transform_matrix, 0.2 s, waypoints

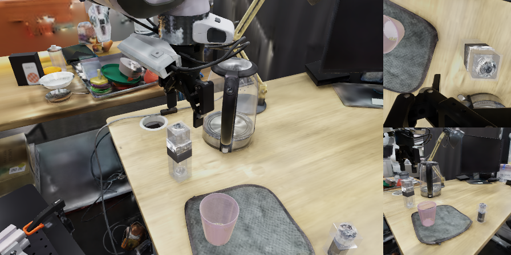R 449 -63 195, 1 2 -100, 13 99 2, 88. Camera 106 -415 511, 59 57 -57, 69 -72 0
matrix: -0.991 0.131 0.013 0.449 0.131 0.991 0.017 -0.063 -0.010 0.019 -1.000 0.195; gripper: 0.088

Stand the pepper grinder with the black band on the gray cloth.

matrix: -0.989 0.148 -0.006 0.461 0.148 0.989 0.002 -0.030 0.006 0.001 -1.000 0.201; gripper: 0.089
